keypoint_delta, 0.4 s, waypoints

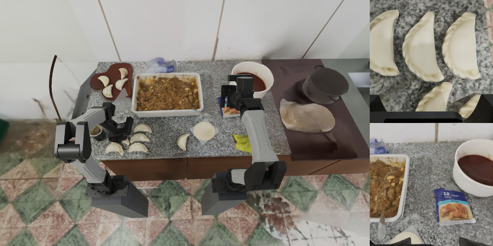R 230 758 547, -5 66 75, 100 2 6, 73. L -338 978 456, 37 93 -5, -7 -2 -100, 43. Camera 992, 2 87 50, 100 -2 0

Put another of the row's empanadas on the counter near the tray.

R500500500500500500500500500 L500461503501500507500499499
